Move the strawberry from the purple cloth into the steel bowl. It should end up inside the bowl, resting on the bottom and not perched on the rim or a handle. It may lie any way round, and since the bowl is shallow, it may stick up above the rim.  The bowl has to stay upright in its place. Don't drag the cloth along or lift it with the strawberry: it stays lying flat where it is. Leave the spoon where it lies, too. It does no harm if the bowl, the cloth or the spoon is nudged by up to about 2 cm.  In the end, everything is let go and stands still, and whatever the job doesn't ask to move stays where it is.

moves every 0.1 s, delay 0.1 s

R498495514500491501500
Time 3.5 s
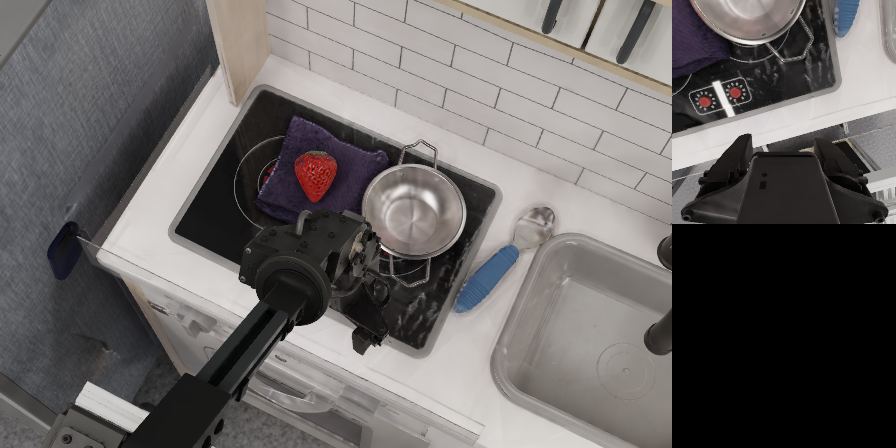C567 R499697312505600496425506565056

R497491527500481502500
R495490545500474502500
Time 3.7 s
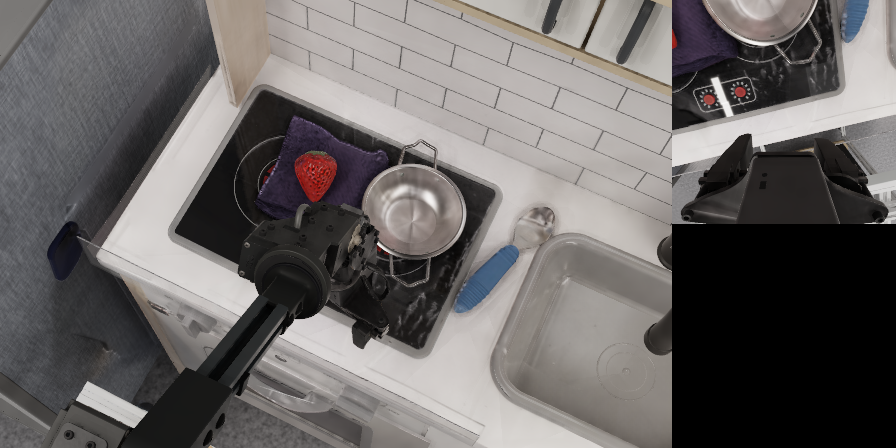C567 R499695316505600497416506554056

R493489555500470502500
R491495560500468503500
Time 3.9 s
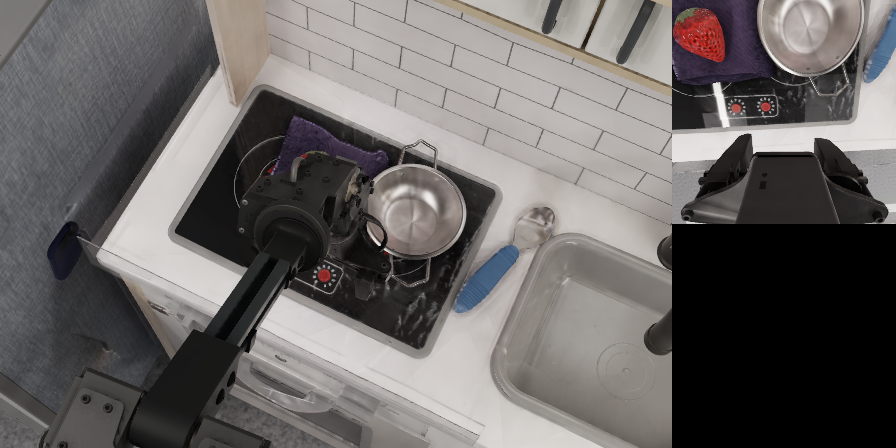C567 R498692328505600499406505534056

R491499560500468503500
R493504550500473503500
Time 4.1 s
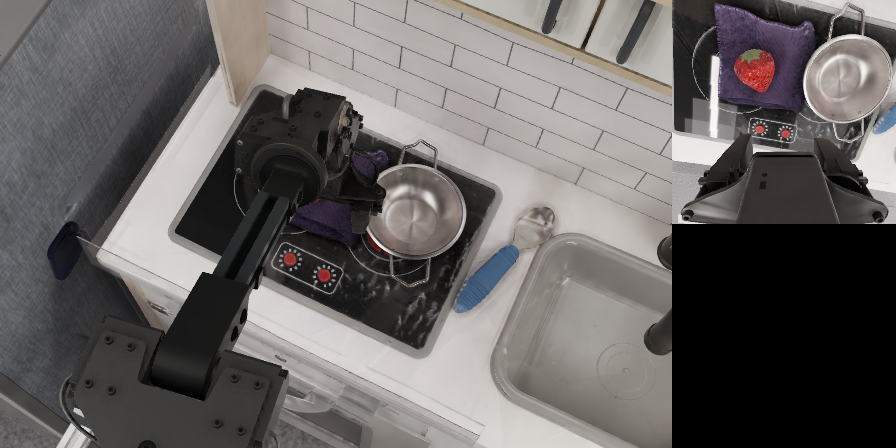C567 R496691341503600500401503510056

R494507541499478503500
R496506521498488501500
